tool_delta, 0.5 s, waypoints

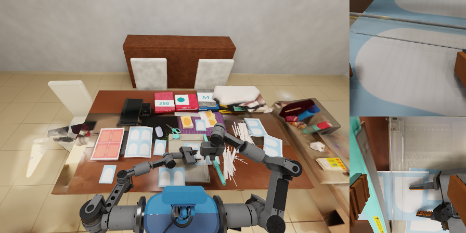R 248 901 387, 0 99 -14, -100 0 -3, 50. L 217 1096 495, 85 46 24, 27 1 -96, 66. Camera 1156, 2 78 63, 100 -3 0

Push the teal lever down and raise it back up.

R566439493499526501501 L500500500500500500501
